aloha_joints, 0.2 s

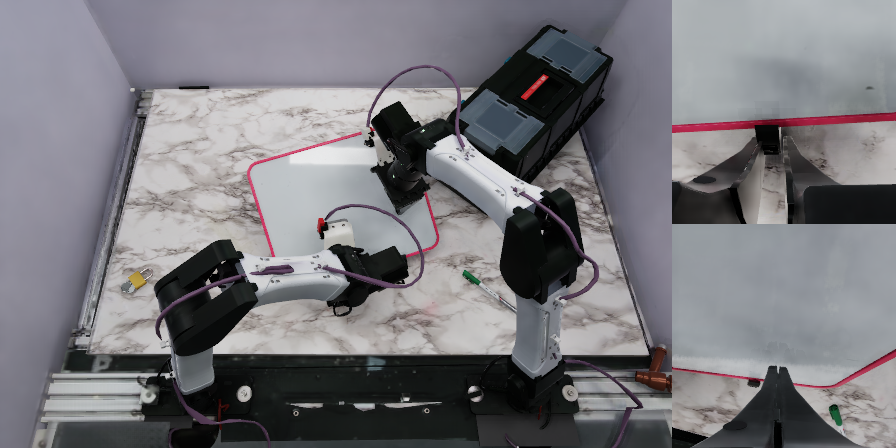R joints 31 114 98 -57 1 2, 354 -86 104, 24 13 -96, 48 -88 0, 0. L joints -64 104 64 -43 -33 -76, 205 39 26, 53 16 -83, 26 -97 -2, 14. Camera -157 43 956, 48 0 -88, 0 -100 0
[-1.121, 1.818, 1.110, -0.747, -0.570, -1.333, 0.15, 0.544, 1.996, 1.717, -1.002, 0.023, 0.040, 0.00]

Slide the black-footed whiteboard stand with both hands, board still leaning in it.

[-1.121, 1.818, 1.110, -0.747, -0.570, -1.333, 0.10, 0.543, 2.004, 1.646, -0.939, 0.021, 0.040, 0.00]
